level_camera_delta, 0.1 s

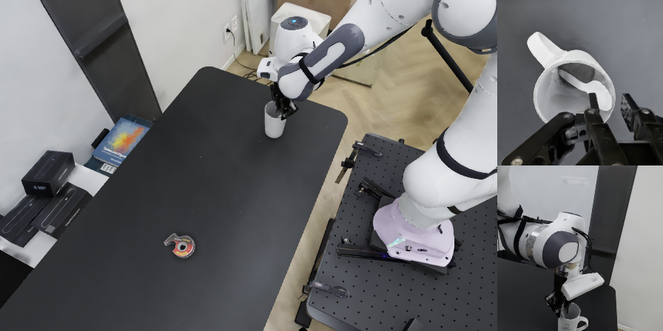R 114 803 691, 0 100 0, 48 0 -88, 29. Camera 944, 0 86 51, 100 0 0

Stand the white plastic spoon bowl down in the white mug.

R500500500500500500497
